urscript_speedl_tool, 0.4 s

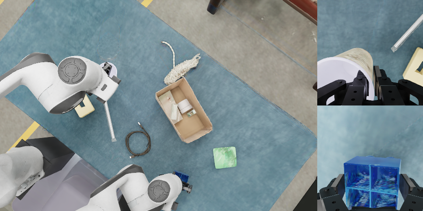R 85 1244 -235, 26 96 -10, -91 27 31, 64. L -198 1048 162, 5 100 8, -60 9 -80, 7. Camera 1307, 0 100 7, 100 0 0

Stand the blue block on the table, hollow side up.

speedl(in_tool([0.000, 0.001, 0.005, 0.00, 0.00, -0.01]), a=5) # right
rq_move(0) # right
speedl(in_tool([0.000, 0.000, 0.000, 0.00, 0.00, 0.00]), a=5) # left
rq_move(234) # left
